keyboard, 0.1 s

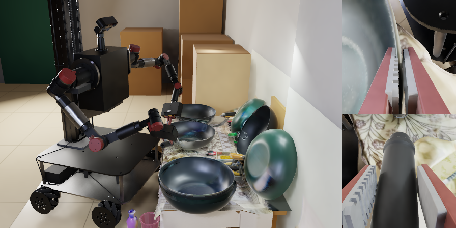R -14 769 1674, 24 77 59, 92 2 -39, 28. L -19 829 2047, -22 73 -64, -76 29 59, 3. Camera 909, 0 34 94, 100 0 0

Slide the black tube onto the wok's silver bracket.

R> f1 w2 x28 L> x3
